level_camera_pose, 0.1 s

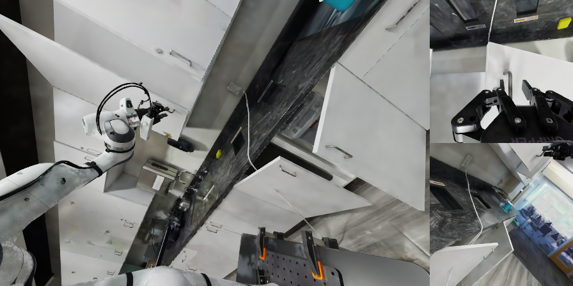R -280 -155 738, 24 53 81, -96 0 28, 40. Camera 406, -39 21 90, 47 89 0
R430461435524553581404500528040

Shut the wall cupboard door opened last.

R430461434524553581404500528040
